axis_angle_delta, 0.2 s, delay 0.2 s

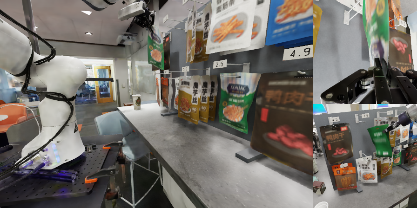R 404 236 568, 53 66 -53, -79 62 -1, 9. Camera 316 -531 291, 13 97 -19, 99 -14 -3

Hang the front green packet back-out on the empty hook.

position: 3.8 4.0 3.6; rotation: 0.12 0.01 0.99 17.9; gripper: 0.9
